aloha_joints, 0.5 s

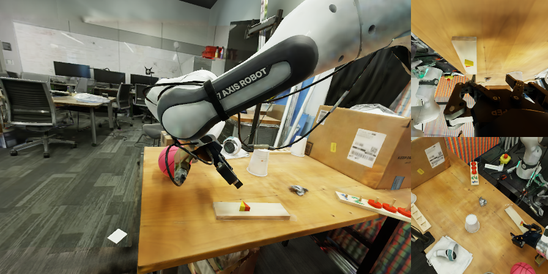R joints 40 40 5 -82 -31 81 148, 491 288 71, -9 -72 -69, 99 -12 -1, 81. Camera 91 535 330, 91 -30 -29, -28 -95 13
[0.696, 0.689, 0.089, -1.424, -0.540, 1.413, 2.575, 1.00]

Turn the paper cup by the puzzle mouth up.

[0.631, 0.602, 0.050, -1.518, -0.623, 1.475, 2.466, 0.99]
